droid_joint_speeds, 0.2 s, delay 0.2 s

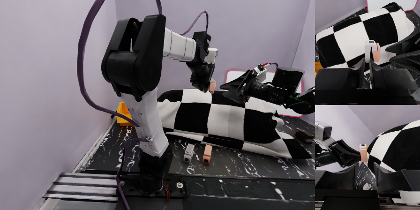R joints 46 81 34 51 3 46, 294 22 233, 73 68 6, 51 -48 -71, 50. L joints -32 71 63 -23 1 1, 314 105 234, 72 -46 -52, -54 -84 1, 13. Camera -330 279 406, 93 5 -37, 5 -100 1

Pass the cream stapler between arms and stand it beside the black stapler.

[0.01, 0.00, 0.01, -0.02, 0.01, -0.01, 0.42, 0.00, 0.00, 0.00, 0.00, 0.00, 0.00, 1.00]
